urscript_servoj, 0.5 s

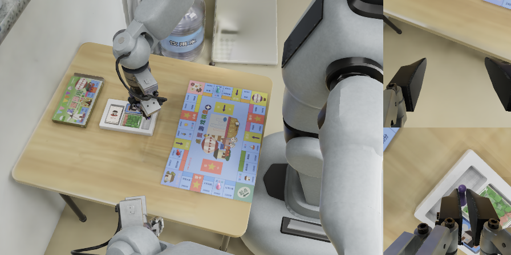R joints 22 78 -83 71 12 -12 -64, 486 11 57, -5 6 -100, 73 68 0, 10. L joints -32 -3 86 -98 -37 10 54, 391 370 143, 17 -47 -87, -94 -34 0, 62. Camera 198 638 1101, 11 -50 -86, -98 -21 -1
servoj([0.3871, 1.3540, -1.4451, 1.2407, 0.2116, -0.2152, -1.1158]) # right
rq_move(229) # right
servoj([-0.5638, -0.0492, 1.4951, -1.7089, -0.6475, 0.1782, 0.9393]) # left
rq_move(95) # left

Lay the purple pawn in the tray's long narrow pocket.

servoj([0.3682, 1.4044, -1.4361, 1.2157, 0.1155, -0.2258, -1.1382]) # right
rq_move(244) # right
rq_move(96) # left
